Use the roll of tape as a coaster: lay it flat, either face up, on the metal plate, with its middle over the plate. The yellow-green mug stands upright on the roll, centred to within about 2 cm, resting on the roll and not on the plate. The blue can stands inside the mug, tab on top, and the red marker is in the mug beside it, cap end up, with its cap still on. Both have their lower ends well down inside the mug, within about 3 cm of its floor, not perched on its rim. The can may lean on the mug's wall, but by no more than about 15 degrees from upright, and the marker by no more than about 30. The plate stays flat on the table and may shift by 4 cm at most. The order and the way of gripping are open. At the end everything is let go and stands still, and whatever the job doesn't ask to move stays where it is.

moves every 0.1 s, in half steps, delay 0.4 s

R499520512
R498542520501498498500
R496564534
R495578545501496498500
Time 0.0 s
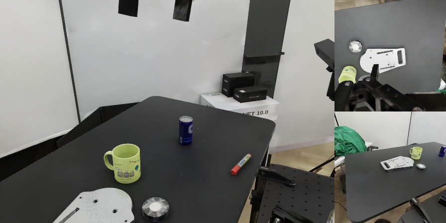C525 R497509327485599496440488421088e622459294

R495584553502494497500
R497586557502494497500
R497586557504494498500
R496584555504494498500
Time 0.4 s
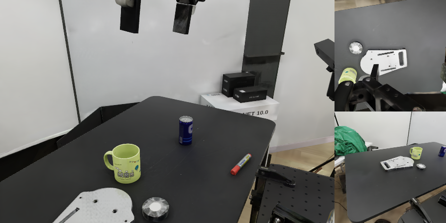C525 R497515328486599496440488421088e621459294

R496584555505494496500
R496584555505492496500
R497584557505492496500
R496584558505492496500
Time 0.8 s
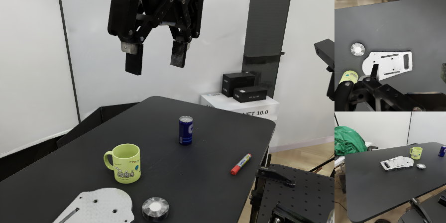C525 R497527335487599495441489420088e618456295

R496584558505494496500
R496584555503494495500
R496586555503492495500
R496586555503492495500
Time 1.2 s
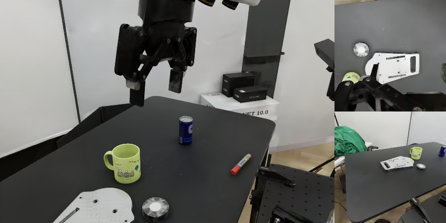C525 R496540341489599496443491418088e613453297

R496586555503492495500
R496588555503492495500
R496588555503492495500
R496588555503492495500
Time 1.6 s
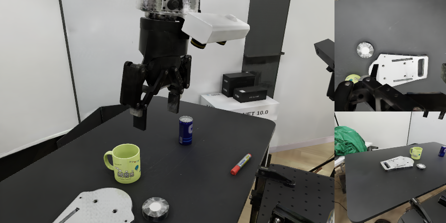C525 R496552347491600497445492417088e605449301

R496588555503492495500
R496588555503492495500
R496590555503492495500
R495590557503492495500
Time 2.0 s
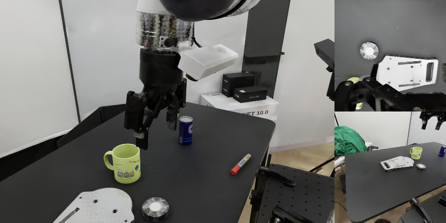C525 R496564353493600497447494416088e594444306

R495590557503492495500
R492590558503492495500
R491590559503492495500
R488590560502492497500
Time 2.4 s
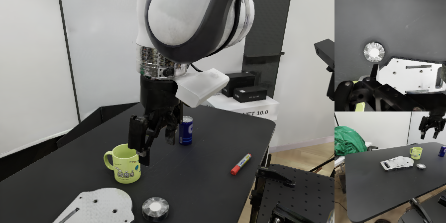C525 R496577359495600498449496414088e582442313

R488590560502494497500
R488592560502494497500
R486592559502494497500
R486594556502494497500
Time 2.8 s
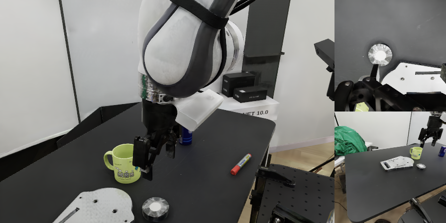C525 R496590365497600499451498413088e568442322

R486596556502494497500
R487594554
R489570544
R489564541
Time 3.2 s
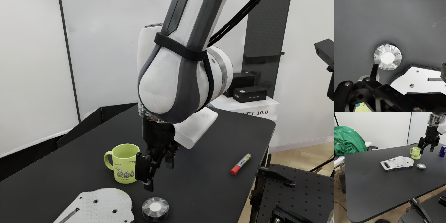C525 R496602371499600499452499412088e554446331

R488554535
R486550531
R486542527
R486538520
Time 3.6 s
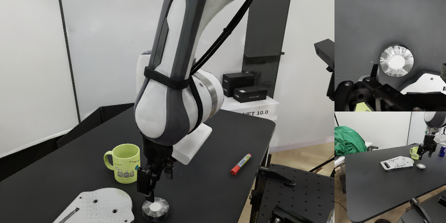C525 R496614376501600500454500411088e542453340

R486532517
R487528515
R488524514
R488522514
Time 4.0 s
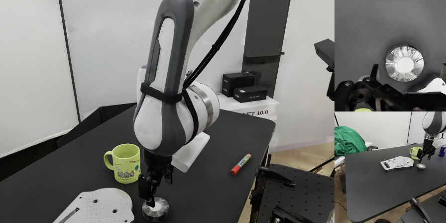C525 R496621379501600500454501411088e537458345

R488522514
R489520512
R489514512
R489508509
